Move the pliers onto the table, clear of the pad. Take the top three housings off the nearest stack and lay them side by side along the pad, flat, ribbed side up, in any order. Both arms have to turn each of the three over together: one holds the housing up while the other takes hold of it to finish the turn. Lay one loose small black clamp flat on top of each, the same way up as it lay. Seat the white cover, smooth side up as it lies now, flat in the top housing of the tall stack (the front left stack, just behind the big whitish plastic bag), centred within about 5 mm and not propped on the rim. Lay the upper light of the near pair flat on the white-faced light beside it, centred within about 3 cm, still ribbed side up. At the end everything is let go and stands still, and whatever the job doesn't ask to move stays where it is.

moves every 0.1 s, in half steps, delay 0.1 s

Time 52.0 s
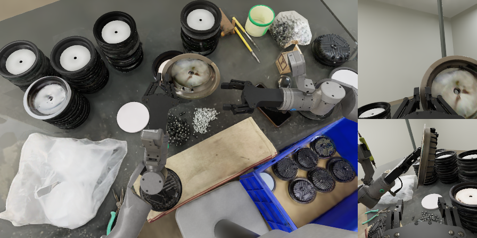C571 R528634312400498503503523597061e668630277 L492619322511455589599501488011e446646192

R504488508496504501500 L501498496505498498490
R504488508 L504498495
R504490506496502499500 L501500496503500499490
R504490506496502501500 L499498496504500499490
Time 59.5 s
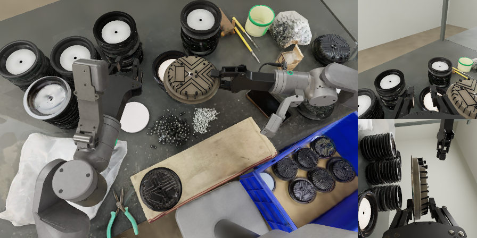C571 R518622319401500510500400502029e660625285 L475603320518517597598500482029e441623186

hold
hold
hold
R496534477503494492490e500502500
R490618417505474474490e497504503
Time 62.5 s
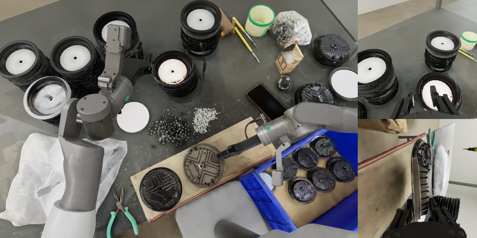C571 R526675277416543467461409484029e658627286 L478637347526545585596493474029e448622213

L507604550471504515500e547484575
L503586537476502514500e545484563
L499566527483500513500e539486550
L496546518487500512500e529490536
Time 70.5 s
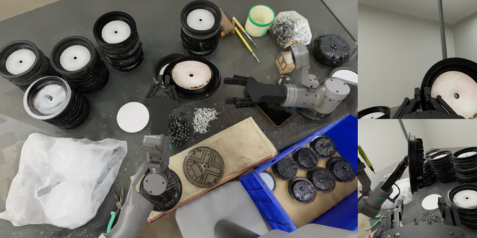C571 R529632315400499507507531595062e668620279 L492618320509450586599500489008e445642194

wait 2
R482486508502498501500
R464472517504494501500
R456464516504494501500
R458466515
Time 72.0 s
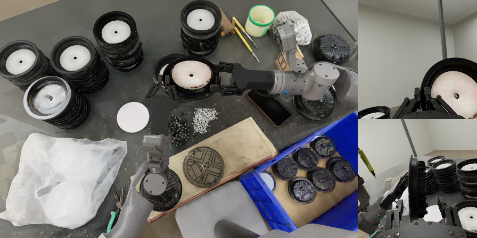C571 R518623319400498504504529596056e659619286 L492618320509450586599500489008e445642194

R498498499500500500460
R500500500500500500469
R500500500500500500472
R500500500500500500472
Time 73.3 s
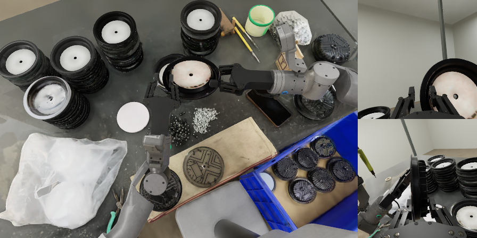C571 R518623319400498504504529595029e659619286 L492618320509450586599500489028e445642194

hold
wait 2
L498482476
L496462454
L478458473484502503500
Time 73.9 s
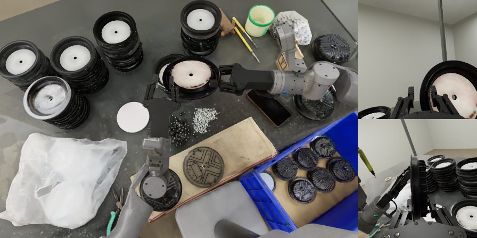C571 R518623319400498504504529595029e659619286 L492616317509450586599500489029e444640191

L463464501469502504500
L457454508469502508500
L459454508468502507500
L463462508468502507500
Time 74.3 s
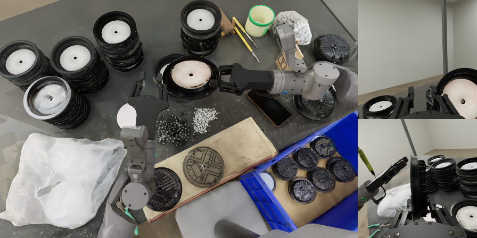C571 R518623319400498504504529595029e659619286 L484611317512472595599499488029e442630182

L473464503469504508500
L473470505468504507500
L473470505468504507500
L472470507468504507500
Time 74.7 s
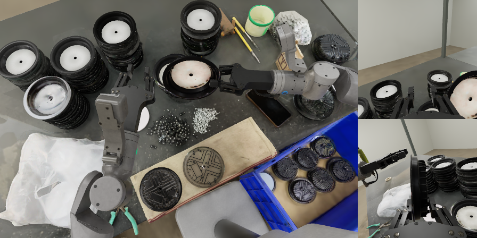C571 R518623319400498504504529595029e659619286 L479607319515500599599500485029e441623180

L474470507468504505500
L485474505482502502500
L497482503
hold
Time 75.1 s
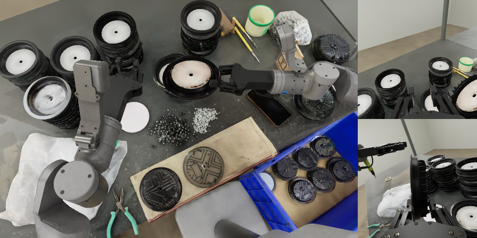C571 R518623319400498504504529595029e659619286 L475603320517517597599500483029e441619184

hold
hold
R500500500543502499490
R500500500586502497490
R500498500595502496490
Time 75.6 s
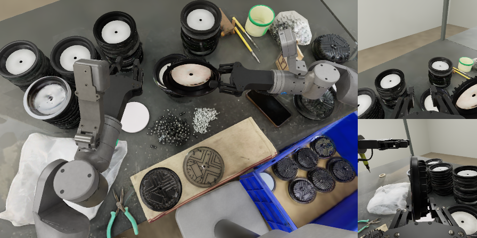C571 R518623319400498505504506600029e659619286 L475603320517518597598500483029e441619184

R499498502595502496490
R499498502595502496490
R499498502595502496490
R501496503595502496490
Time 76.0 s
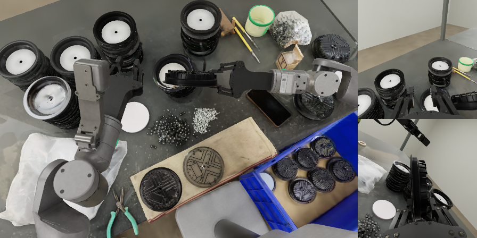C571 R518623319400498504504437577029e659618286 L475603320517518597598500482029e441619184

R501496503595504496490
R499496502595504496490
R500496500595502496490
R501496503554500498490
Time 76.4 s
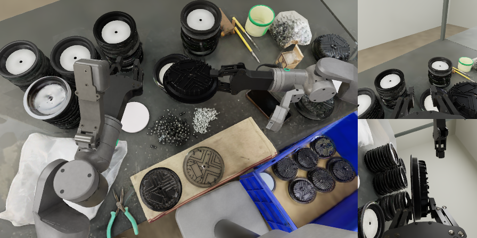C571 R518623319400498505502401514029e659617286 L475603320517518597598500482029e441619184

R501496503511500500490
R501496503
hold
hold
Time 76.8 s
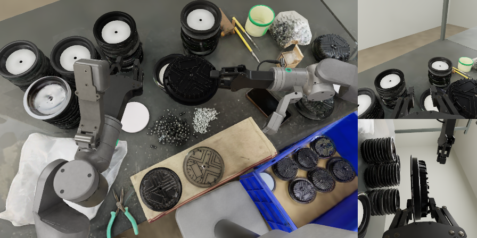C571 R518623319400498504502400500029e659616286 L475603320517518597598500482029e441619184

R507512498501500498490e506498496
R531548490507496488490e521492484
R564592477511492474490e540486468
R595626469510488465490e554484452
R617646453506486462490e560488441
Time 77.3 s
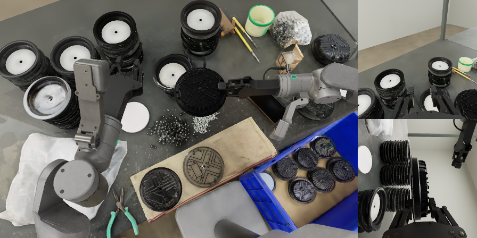C571 R527637315401511499489401493029e664615281 L475603320517518597598500482029e441619184

R628648440501486462490e560494435
R627636427495484466490e554502433
R609612423493484474490e544510437
R583582430490488481490e533512450
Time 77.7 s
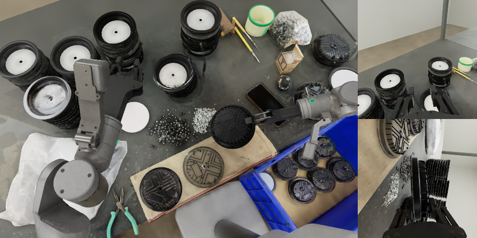C571 R553667301408537487464407489029e675614269 L475603320517518597598500482029e441619184

R547546453493494491490e520508469
R518516481e507502488
R502500494
R500496500
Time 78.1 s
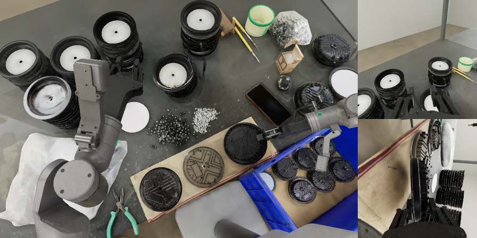C571 R562676293412543482458410491029e679615263 L475603320517518597598500482029e441619184

hold
hold
R500504500
R500510500
R500514500
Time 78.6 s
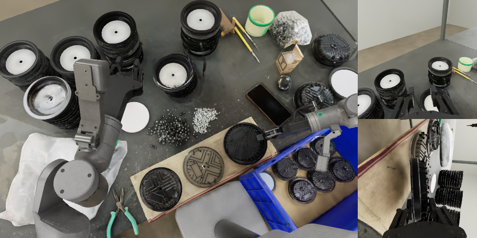C571 R561676293411542482459409491029e679615263 L475603320517518597598500482029e441619184

R501512498
R501512498
R500514500
R501516498
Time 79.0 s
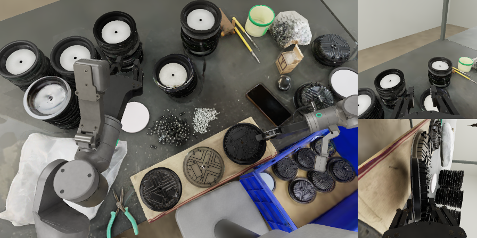C571 R561677293411542482459409490029e679615264 L475603320517518597598500482029e441619184

R503512499
R503508499
R500506500
R501506498
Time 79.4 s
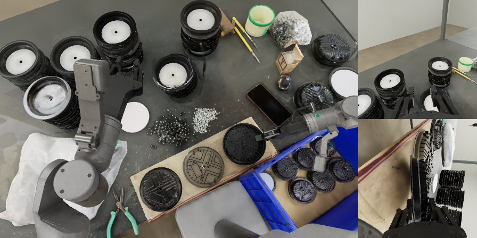C571 R561679293411542482459409490029e678615265 L475603320517518597598500482029e441619184

R501504498
hold
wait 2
R504506501498500499534
R506510502498500499534
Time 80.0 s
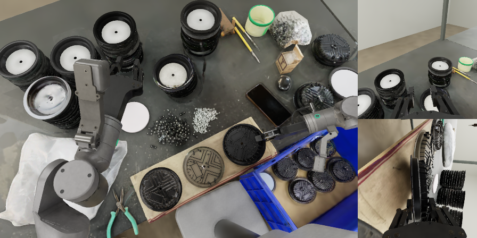C571 R562679293411542482459409491031e678615265 L475603320517518597598500482029e441619184

R518516502500500500529
R530520505500500500510
R545520510
R553516511
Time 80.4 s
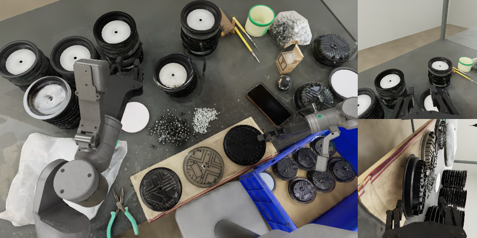C571 R566682294411542481459409491062e679616263 L475603320517518597598500482029e441619184

R547474511
R535434510
R509418527
R496428539
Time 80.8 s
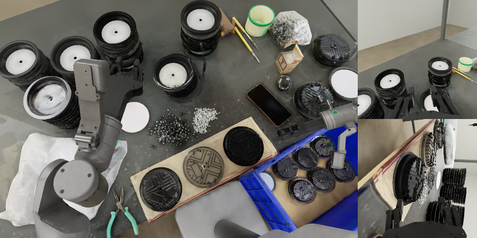C571 R574676296412543481458410493062e683618256 L475603320517518597598500482029e441619184

R493436542
R493438542
R497462526
R498486510
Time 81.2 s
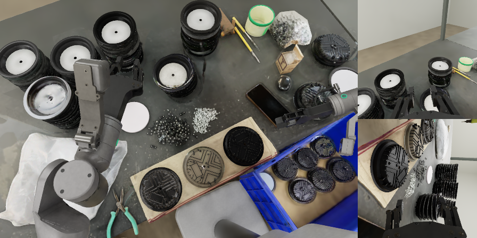C571 R573664303411542482459409493062e682617257 L475603320517518597598500482029e441619184

hold
R499496502
R499496502
R499496502
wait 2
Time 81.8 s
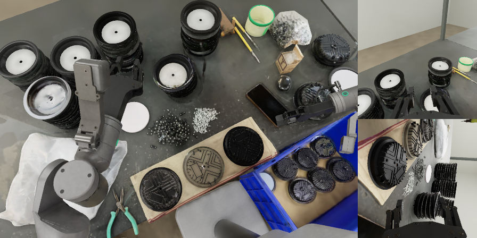C571 R573663304411542482459409492062e682617258 L475603320517518597598500482029e441619184

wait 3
R496494501499500502500e499498502
R480478503499502508500e497496508
R460456505494504517500e493494514
R442436502491506524500e491490520
